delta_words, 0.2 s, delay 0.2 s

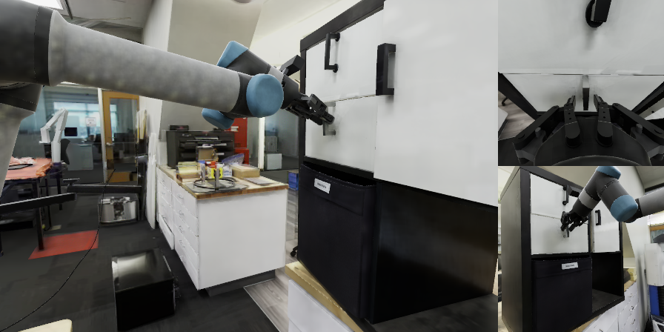R 195 -24 722, 85 48 22, 28 -6 -96, 40. Camera 484, 0 14 99, 100 -2 0

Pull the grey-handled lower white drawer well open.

R right 7 down 1 tipaway 0
